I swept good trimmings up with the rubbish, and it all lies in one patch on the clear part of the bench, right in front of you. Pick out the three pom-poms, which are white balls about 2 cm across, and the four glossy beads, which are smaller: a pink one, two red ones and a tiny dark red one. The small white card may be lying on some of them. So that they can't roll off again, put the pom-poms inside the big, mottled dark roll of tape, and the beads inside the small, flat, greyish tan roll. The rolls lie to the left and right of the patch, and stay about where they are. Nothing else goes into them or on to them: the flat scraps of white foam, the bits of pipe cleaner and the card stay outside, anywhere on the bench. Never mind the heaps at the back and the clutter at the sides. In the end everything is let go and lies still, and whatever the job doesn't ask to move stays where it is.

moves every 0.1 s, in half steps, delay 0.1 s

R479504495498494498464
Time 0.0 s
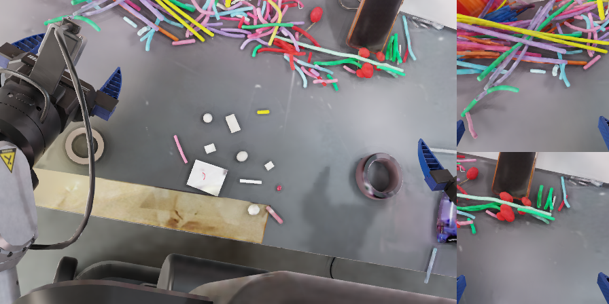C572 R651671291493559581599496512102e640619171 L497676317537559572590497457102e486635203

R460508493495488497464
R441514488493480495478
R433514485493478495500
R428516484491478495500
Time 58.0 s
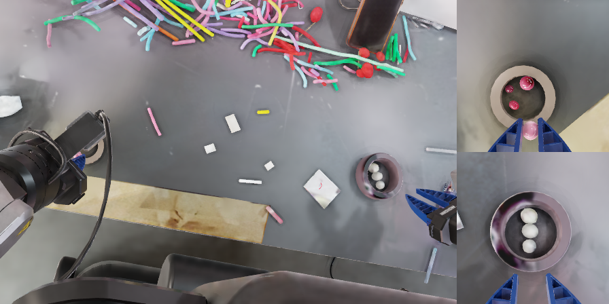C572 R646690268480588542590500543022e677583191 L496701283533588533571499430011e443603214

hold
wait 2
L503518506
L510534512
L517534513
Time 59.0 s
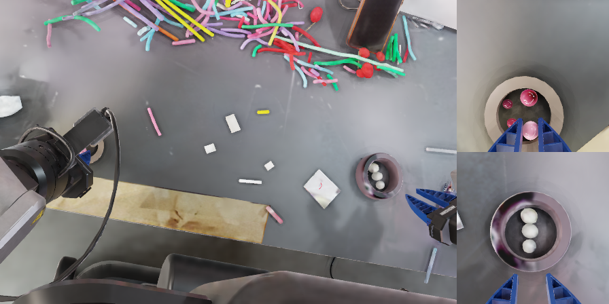C572 R646690268480588542590500543022e677583191 L498708286533588533572500430011e446610216

L504502501500502502506
L504500499
L504498499
L504498499
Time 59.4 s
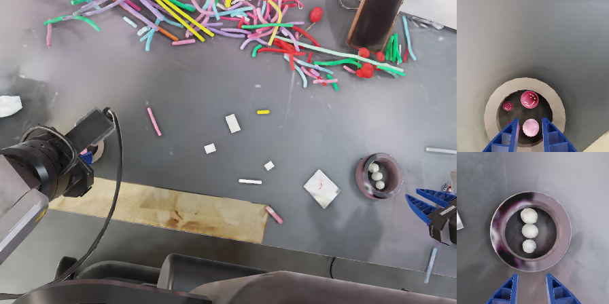C572 R646690268480588543590500543022e677583191 L498709286532589533571501430017e447611216

hold
hold
L492476489
L482450481
L469424471
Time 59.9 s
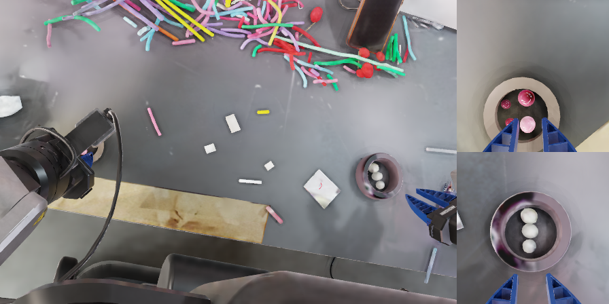C572 R646690268480588543590500543022e677583191 L497705285533588533571500429017e445607215

L463408464
L476442476
L490484491
hold
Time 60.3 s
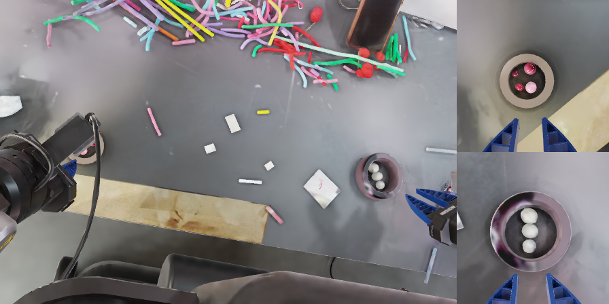C572 R646690268480588543590500543022e677583191 L492692280532589533571500429017e439594211

hold
hold
hold
hold
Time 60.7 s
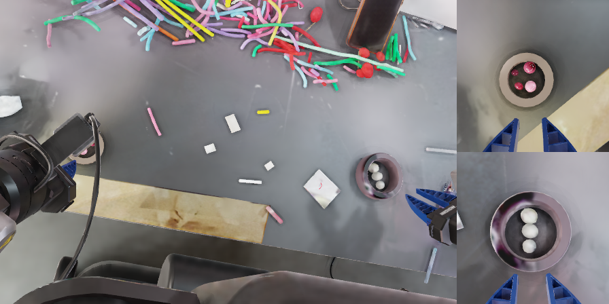C572 R646690268480588543590500543022e677583191 L492692280532589533571500429017e439594211

hold
hold
hold
hold
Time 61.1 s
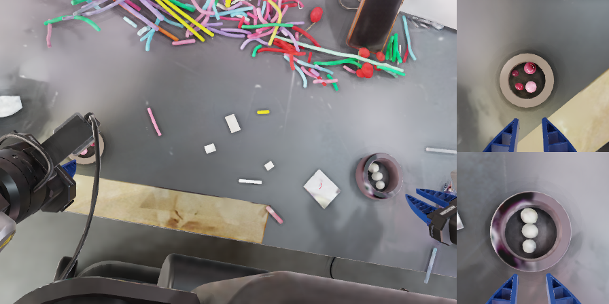C572 R646690268480588543590500543022e677583191 L492692280532589533571500429017e439594211

hold
hold
hold
hold
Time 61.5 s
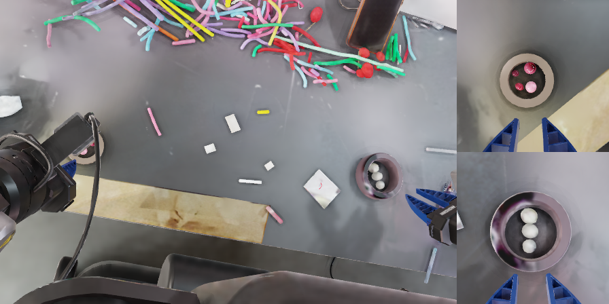C572 R646690268480588543590500543022e677583191 L492692280532589533571500429017e439594211

done
